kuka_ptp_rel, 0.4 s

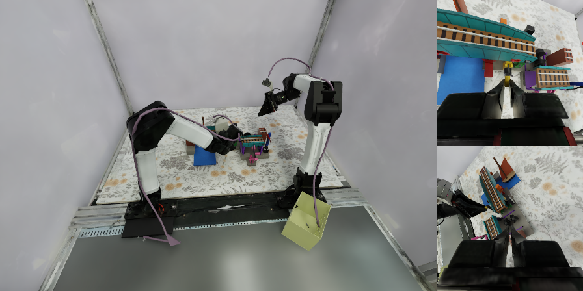R joints -6 112 97 -62 -59 -47, 400 -204 182, 20 85 -49, 81 -42 -40, 4. L joints -63 100 54 2 -45 -52, 279 -25 87, 86 -14 -49, -1 -97 26, 13. Camera -381 67 707, 73 -6 -69, -8 -100 0

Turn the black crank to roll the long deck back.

R: GRIP(3.9)
L: PTP_REL {A1 -0.78, A2 2.08, A3 2.78, A4 -1.30, A5 -0.54, A6 -0.82}
L: GRIP(9.8)
